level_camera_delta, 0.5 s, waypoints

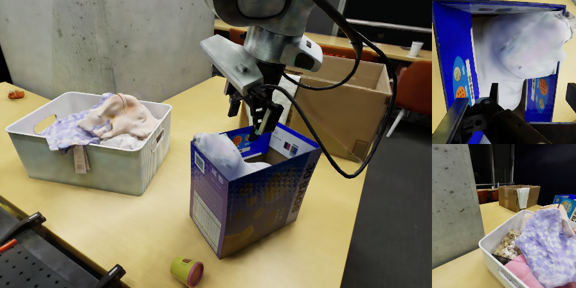R 71 284 529, -14 97 21, -50 -25 83, 77. Camera 558, 3 53 85, 100 -5 0

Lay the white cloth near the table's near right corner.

R519560521501500498501
